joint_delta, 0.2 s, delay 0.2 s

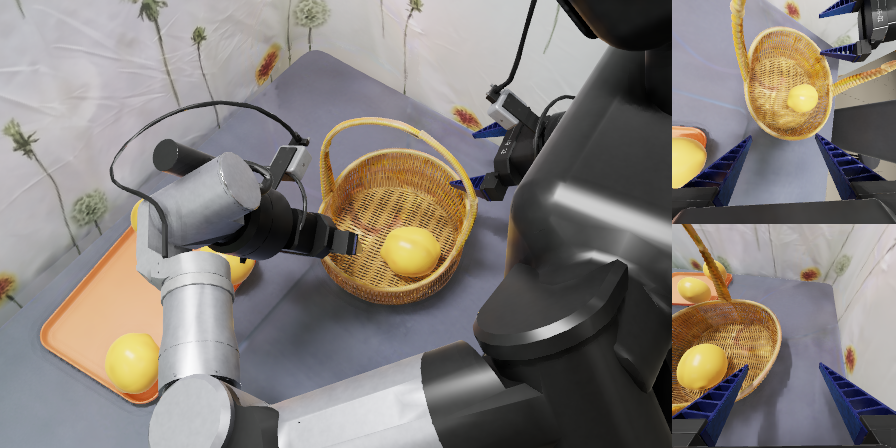R joints 49 -20 13 -141 -7 30 -89, 238 -229 103, 80 10 -59, 13 -99 1, 103. L joints -53 47 -49 -91 96 73 120, 322 38 137, -22 -57 -79, -91 -17 38, 95. Camera 42 450 968, 29 -45 -84, -84 -55 0

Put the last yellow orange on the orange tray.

L496486494513516522541501
